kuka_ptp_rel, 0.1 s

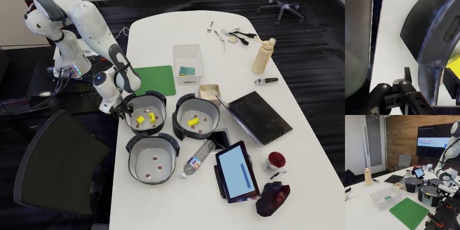R joints -55 38 10 -136 87 179 -51, 261 -323 79, 17 2 -99, 98 11 17, 46. Camera 443 -1034 1120, 7 55 -83, 99 -13 0

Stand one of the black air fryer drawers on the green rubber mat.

PTP_REL {A1 -0.02, A2 0.00, A3 0.03, A4 -0.03, A5 -0.11, A6 0.03, A7 0.11}
GRIP(46.2)
